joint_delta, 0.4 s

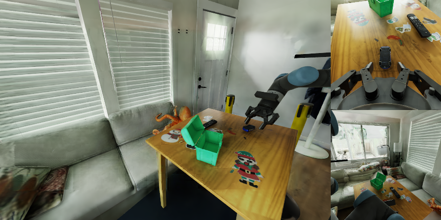R joints -237 -67 118 -113 -59 -136, 437 -191 27, 22 62 -75, 94 -33 0, 63. Camera 342 529 356, 69 -63 -36, -69 -72 -5

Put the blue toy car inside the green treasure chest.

R500500501500503498438
